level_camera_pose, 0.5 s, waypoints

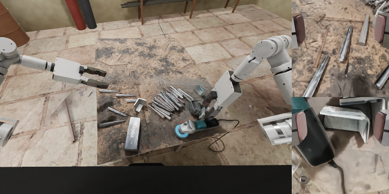R 391 717 413, -9 100 0, 23 2 97, 101. L -273 615 592, 78 57 24, 29 1 -96, 102. Base. Camera 812, 0 81 59, 100 0 0
R598679353491600500523502597101 L432654398578557524529501404102 B500500500

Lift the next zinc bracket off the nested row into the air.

R598680355475597508530500595090 L432654398578558524529501404102 B500500501
